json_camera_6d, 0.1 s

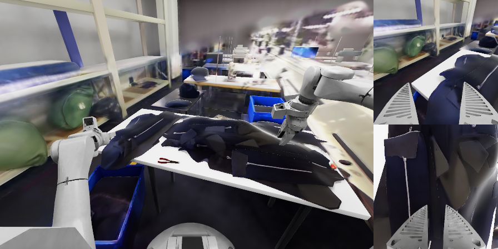R 463 73 737, 7 69 72, 20 -72 67, 38. L -448 61 789, -36 -1 93, 92 -19 35, 119. Base. Camera 582, 0 -87 -50
{"right": {"position": [0.463, 0.073, 0.737], "rotation": [-0.978, -0.098, 0.183, 0.197, -0.719, 0.667], "gripper": 0.038}, "left": {"position": [-0.448, 0.061, 0.789], "rotation": [-0.172, -0.982, -0.078, 0.917, -0.188, 0.352], "gripper": 0.119}, "base": [0.000, 0.000, 0.000]}

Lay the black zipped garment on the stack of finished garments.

{"right": {"position": [0.464, 0.090, 0.747], "rotation": [-0.980, -0.090, 0.176, 0.188, -0.703, 0.686], "gripper": 0.039}, "left": {"position": [-0.448, 0.061, 0.789], "rotation": [-0.172, -0.982, -0.078, 0.917, -0.189, 0.351], "gripper": 0.119}, "base": [0.000, 0.000, 0.000]}
